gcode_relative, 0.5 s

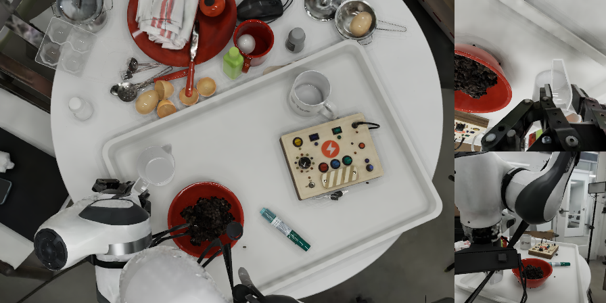R 607 218 87, 27 -38 -88, 81 59 0, 26. Camera 406 96 1305, 17 -7 -98, -34 -94 0

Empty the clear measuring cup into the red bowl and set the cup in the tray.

G91 G1 X0.1 Y0.4 Z-0.2 A0.0 B0.0 C0.0 S0.0
